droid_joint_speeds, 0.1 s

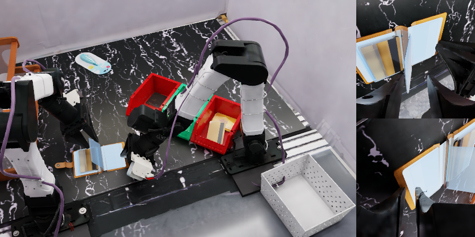R joints 71 98 38 9 -9 -90, 142 64 18, 7 65 -76, 25 73 64, 15. L joints -18 89 54 -51 28 -12, 198 153 76, -7 -46 -88, -9 -88 47, 31. Camera -579 169 964, 63 -24 -74, -36 -93 0

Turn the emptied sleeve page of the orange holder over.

[0.00, 0.00, 0.00, 0.00, 0.00, 0.00, 0.83, -0.28, 0.05, 0.03, 0.13, -0.01, -0.36, 0.64]
